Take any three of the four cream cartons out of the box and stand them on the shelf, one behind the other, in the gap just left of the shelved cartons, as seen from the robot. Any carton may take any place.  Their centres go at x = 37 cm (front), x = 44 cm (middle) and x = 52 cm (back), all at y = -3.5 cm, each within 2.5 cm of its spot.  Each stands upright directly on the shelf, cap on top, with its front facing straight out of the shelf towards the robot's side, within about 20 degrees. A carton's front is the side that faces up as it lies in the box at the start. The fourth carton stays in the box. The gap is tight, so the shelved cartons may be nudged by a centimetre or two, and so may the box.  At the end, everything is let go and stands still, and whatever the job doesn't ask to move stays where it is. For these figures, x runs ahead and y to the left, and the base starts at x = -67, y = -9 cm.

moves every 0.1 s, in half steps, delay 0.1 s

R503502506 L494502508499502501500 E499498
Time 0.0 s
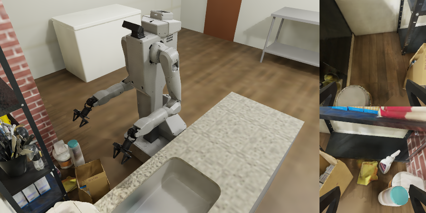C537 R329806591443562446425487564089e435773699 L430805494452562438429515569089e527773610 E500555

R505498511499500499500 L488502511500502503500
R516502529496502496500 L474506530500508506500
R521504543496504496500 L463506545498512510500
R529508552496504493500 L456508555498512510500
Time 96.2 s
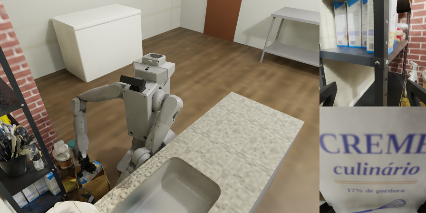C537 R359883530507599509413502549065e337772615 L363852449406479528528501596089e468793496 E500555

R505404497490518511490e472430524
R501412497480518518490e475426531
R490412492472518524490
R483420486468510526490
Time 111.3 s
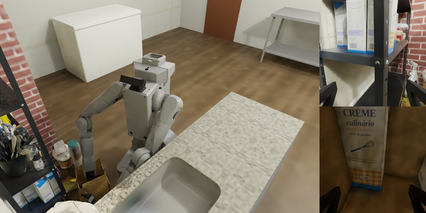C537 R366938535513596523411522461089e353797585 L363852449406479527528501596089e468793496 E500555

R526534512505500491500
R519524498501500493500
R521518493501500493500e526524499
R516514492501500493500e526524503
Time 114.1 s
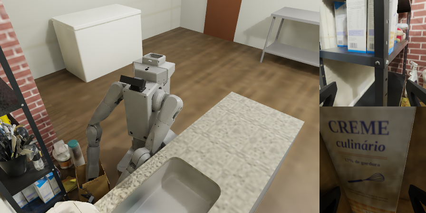C537 R372956537523593527411532466089e373811575 L363852449406479527528501596089e468793496 E500555

R511518506
R510518507
R511518506
R511520506e529518500
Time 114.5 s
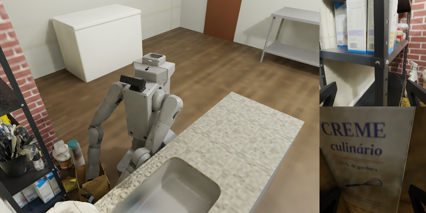C537 R372957537526592528412534468089e376812573 L363852449406479527528501596089e468793496 E500555

R511518506e523516503
R515518509
R511516506
R511516506
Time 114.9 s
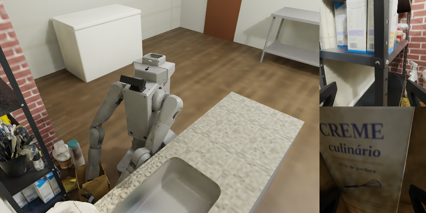C537 R372957537526592529412535468090e378813573 L363852449406479527528501596089e468793496 E500555

R511516506
R511516506
R511516506
R511516506
R511516506
R511516506
R511516506
R511516506
R511516506
R510508507
R510502507
R510496508
R511492510
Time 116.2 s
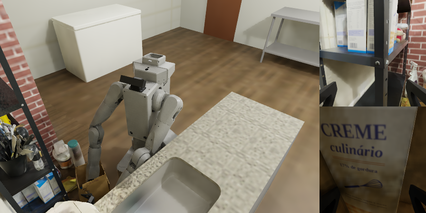C537 R372957537523593528412532466090e376812574 L363852449406479527528501596089e468793496 E500555

R514494511
R517496512
R516502510
R518504509
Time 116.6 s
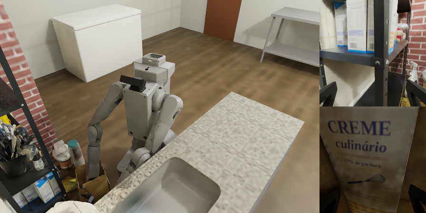C537 R372955537522594527411531465089e373811577 L363852449406479527528501596089e468793496 E500555

R516504510
R515504509
R517504508
R518504509
R515504509
R514504507
R514504507
R512504508
R514504507
R514504507
R514504507
R512504508
R512504508
R514504507
R514504507
R513504505501498497500
R513504500498496496500
R516504497497492497500
R516502492495488498500
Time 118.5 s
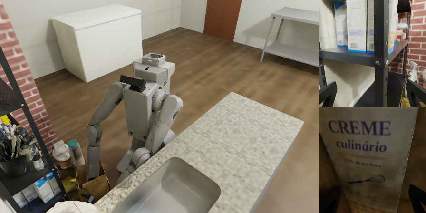C537 R372955537522594526412531464089e373811577 L363852449406479527528501596089e468793496 E500555

R519502493496490500500
R520504495497494499500
R522508496
R522510496
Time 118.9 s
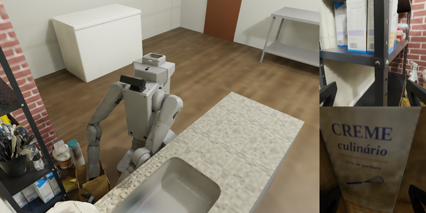C537 R372955536520595525413529460089e372811577 L363852449406479527528501596089e468793496 E500555

R525516497
R525520497
R524518500
R524518500
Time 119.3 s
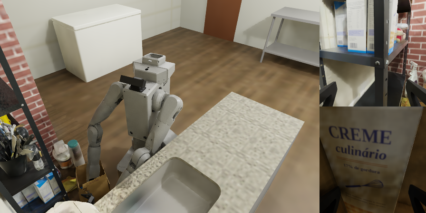C537 R372956536521594526413530461089e374812576 L363852449406479527528501596089e468793496 E500555

R524520500496496500500
R524520500496496500500
R523518498495494503500
R524518500495494503500
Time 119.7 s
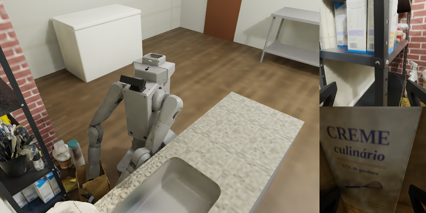C537 R372957536522594527413532462089e375812575 L363852449406479527528501596089e468793496 E500555

R523518498495494503500
R523518498495496503500
R523518498495496503500
R523518498495494503500
R523518498494494501500
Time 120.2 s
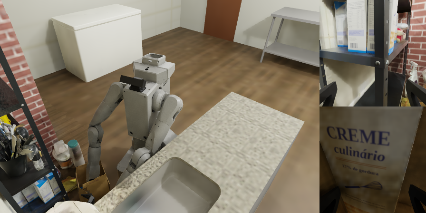C537 R372956536522594527413532462089e375812575 L363852449406479527528501596089e468793496 E500555

R523518498494494501500
R523518498494494501500
R523518498495496503500
R523518498495496503500
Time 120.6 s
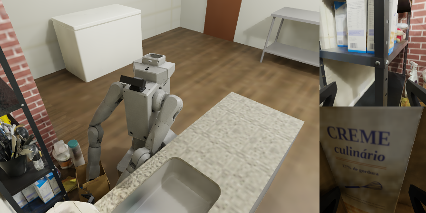C537 R372956536522594527413532462089e375812575 L363852449406479527528501596089e468793496 E500555

R523518498495494503500
R518512501496496502500
R513508500496498502500
R508502503499502498500
R503498505502506495500
R503500507505510491500
R504500509506510489500
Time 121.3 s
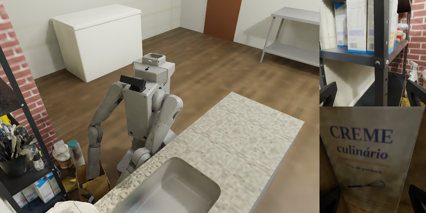C537 R373956537525593526413534465089e375812575 L363852449406479527528501596089e468793496 E500555

R508502507506508489500
R510504508504506489500
R511504506504504494500
R509502505
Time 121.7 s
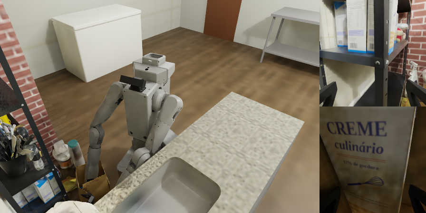C537 R373956538531591527413539469089e377813573 L363852449406479527528501596089e468793496 E500555

R509502505
R511502504
R509502505
R509502505
R509502505
R508502503
R508502503
R508502503
R508502503
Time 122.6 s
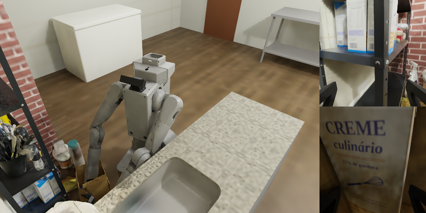C537 R373956538531591527413539470089e378813573 L363852449406479527528501596089e468793496 E500555

R508502503
R508502503
R508504503
R508506503
R509510505
R511514504500496500500
R512518503
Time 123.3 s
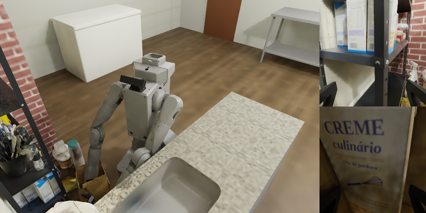C537 R373957538532590528413540471089e380814572 L363852449406479527528501596089e468793496 E500555

R512520501
R512518501496496502500
R513518500497494503500
R512516503
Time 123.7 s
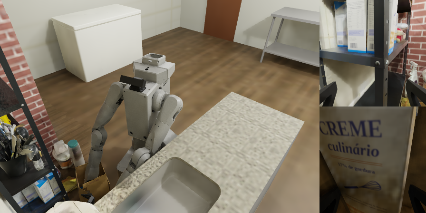C537 R373958538532590529414541471089e384815569 L363852449406479527528501596089e468793496 E500555

R512514503
R512514503
R512514503
R512514503
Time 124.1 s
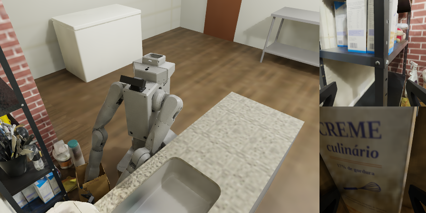C537 R373958538532590529414541471089e385815568 L363852449406479527528501596089e468793496 E500555

R512514503
R512512503
R512512503
R512512503
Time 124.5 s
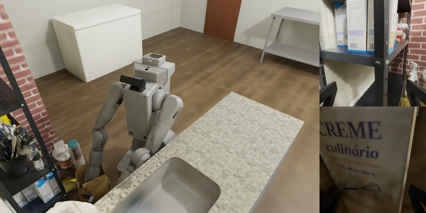C537 R373958538532590529414541470089e385815568 L363852449406479527528501596089e468793496 E500555

R512512503
R512512503
R512514503
R512514503
R512514503
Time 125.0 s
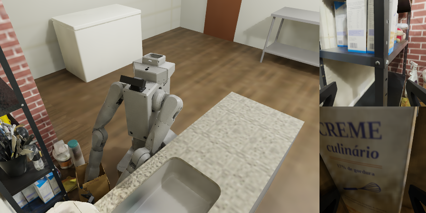C537 R373958538532590529414541470089e385815568 L363852449406479527528501596089e468793496 E500555

R512512503
R512512503
R512512503
R512512503
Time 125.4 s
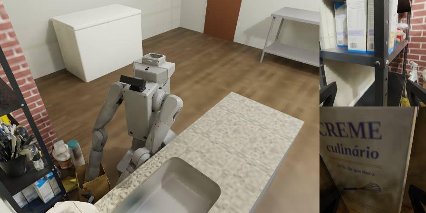C537 R373958538532590529414540470089e385815568 L363852449406479527528501596089e468793496 E500555

R512512503
R512512503
R512512503
R510512502495498504500
R507510501494496507500
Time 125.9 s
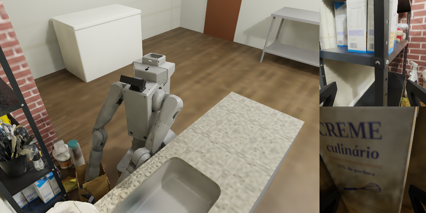C537 R373958538532590529413540470089e384815569 L363852449406479527528501596089e468793496 E500555

R501506497492496510500
R496504495491496515500
R488504492490496516500
R482504489488496517500
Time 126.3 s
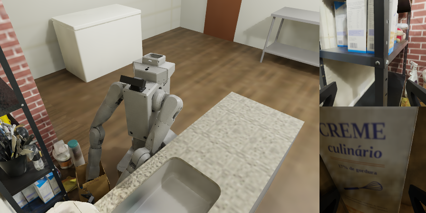C537 R373958538526593528412534468089e378813574 L363852449406479527528501596089e468793496 E500555

R474504486489496518500
R466504483489496523500
R459504477488494526500
R451504474488492526500
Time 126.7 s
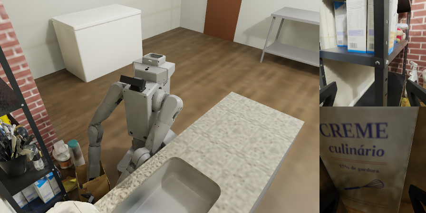C537 R372957537518595524409526467089e374812577 L363852449406479528528501596089e468793496 E500555

R444502473488492526500
R436500472488494526500
R428500469489494525500
R427498470490494522500
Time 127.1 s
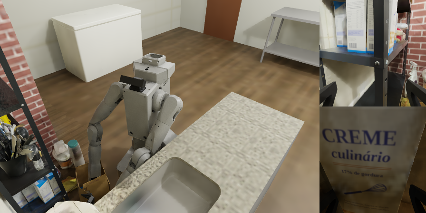C537 R370958535511597522409518464090e373812579 L362852449406479528528501596089e468793496 E500555

R427496470490496522500
R424496469489496523500
R419496467489494523500
R417496464489494525500
R412496463488494526500
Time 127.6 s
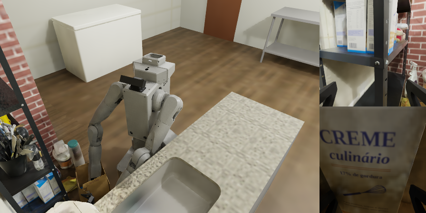C537 R370958535510597522409518464091e374812578 L362852449406479528528501596089e468793496 E500555

R412494463488494526500
R415490464490496520500
R416488466491496519500
R418488465491496519500
